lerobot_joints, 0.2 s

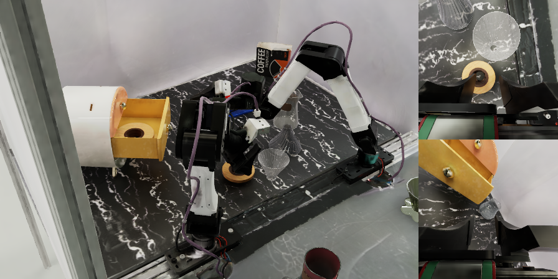R joints 37 123 59 67 -27 -37, 417 77 141, 44 89 5, 68 -38 63, 50. L joints -41 78 40 -24 39 51, 155 59 70, -14 -71 -69, -98 20 -1, 55. Camera -616 690 938, 66 -43 -62, -54 -84 0
{"right_j1.pos": 36.7, "right_j2.pos": 123.0, "right_j3.pos": 59.5, "right_j4.pos": 67.0, "right_j5.pos": -26.7, "right_j6.pos": -37.1, "right_grip.pos": 56, "left_j1.pos": -40.9, "left_j2.pos": 77.9, "left_j3.pos": 39.5, "left_j4.pos": -24.0, "left_j5.pos": 39.0, "left_j6.pos": 51.2, "left_grip.pos": 62}

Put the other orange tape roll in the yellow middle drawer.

{"right_j1.pos": 36.7, "right_j2.pos": 123.0, "right_j3.pos": 59.5, "right_j4.pos": 67.0, "right_j5.pos": -26.7, "right_j6.pos": -37.1, "right_grip.pos": 56, "left_j1.pos": -41.4, "left_j2.pos": 80.6, "left_j3.pos": 35.6, "left_j4.pos": -17.1, "left_j5.pos": 38.7, "left_j6.pos": 50.6, "left_grip.pos": 62}
